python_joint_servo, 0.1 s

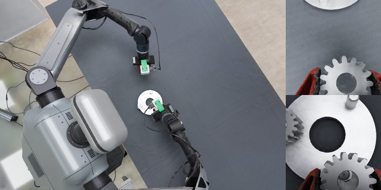R joints 16 143 -59 -24 -58 -4, 350 -58 65, 1 50 -87, 100 -1 1, 42. L joints -24 139 -78 -10 65 61, 389 154 82, -23 -45 -86, -90 43 1, 42. Camera 246 -61 1231, 6 9 -99, 86 -52 0
right.servo_j([0.287, 2.495, -1.027, -0.428, -1.009, -0.069])
right.gripper.move(0.042)
left.servo_j([-0.423, 2.426, -1.357, -0.177, 1.135, 1.070])
left.gripper.move(0.042)

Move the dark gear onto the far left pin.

right.servo_j([0.292, 2.487, -1.018, -0.428, -1.009, -0.061])
right.gripper.move(0.000)
left.gripper.move(0.000)
